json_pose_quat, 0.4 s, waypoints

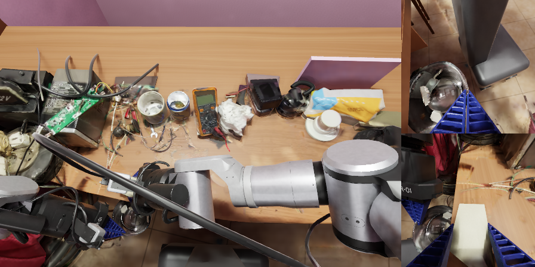R 198 215 34, 7 70 -71, 99 -11 0, 56. L 77 249 -28, -24 -67 -70, -92 38 -5, 4. Camera 133 4 703, 32 4 -95, 3 -100 -3
{"right": {"position": [0.198, 0.215, 0.034], "rotation": [0.255, -0.688, -0.618, -0.281], "gripper": 0.056}, "left": {"position": [0.077, 0.249, -0.028], "rotation": [0.307, 0.505, -0.772, 0.234], "gripper": 0.004}}

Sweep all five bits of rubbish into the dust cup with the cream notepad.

{"right": {"position": [0.183, 0.219, 0.034], "rotation": [0.255, -0.690, -0.617, -0.278], "gripper": 0.045}, "left": {"position": [0.077, 0.249, -0.027], "rotation": [0.307, 0.506, -0.772, 0.234], "gripper": 0.000}}
